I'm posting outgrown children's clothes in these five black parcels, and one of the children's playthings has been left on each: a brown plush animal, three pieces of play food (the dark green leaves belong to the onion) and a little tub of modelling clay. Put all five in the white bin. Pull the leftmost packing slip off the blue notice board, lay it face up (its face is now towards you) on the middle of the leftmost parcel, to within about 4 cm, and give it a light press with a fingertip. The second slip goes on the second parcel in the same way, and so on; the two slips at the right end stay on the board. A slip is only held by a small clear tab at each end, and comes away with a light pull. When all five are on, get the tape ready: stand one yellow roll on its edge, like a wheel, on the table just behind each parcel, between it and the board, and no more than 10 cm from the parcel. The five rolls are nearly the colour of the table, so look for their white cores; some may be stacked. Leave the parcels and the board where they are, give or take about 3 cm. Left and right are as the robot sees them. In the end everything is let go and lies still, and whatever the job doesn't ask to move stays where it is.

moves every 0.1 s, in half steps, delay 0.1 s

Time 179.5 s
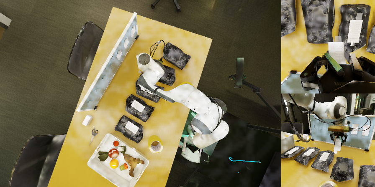C586 R508824312506600496458499409056e591736235

R585514517489500461490
R588516519489500459490
R595516517488498457490
R583512515491498460490
R587512516489498459490
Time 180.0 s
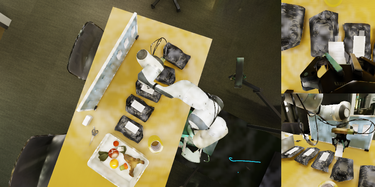C586 R523830312527595486460497408056e588740240

R594512514489498455490
R583506515491500460490
R581520516491500460490
R574526516493500462490
R573528516495498463490
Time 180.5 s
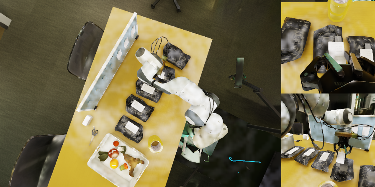C586 R536835312544587477461496408056e585745244

R558518516497498470490
R542516515501500477490
R529512515503500482490
R524510516505500485490
R523508515507500485490
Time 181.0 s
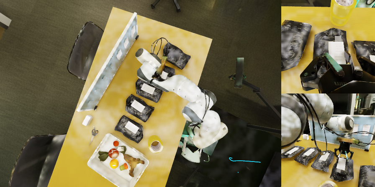C586 R541843312551582474462494408056e583750248

R520500517508500488490
R520496517508500488490
R520494517508502488490
R520494517508502488520
R520494517508502488520
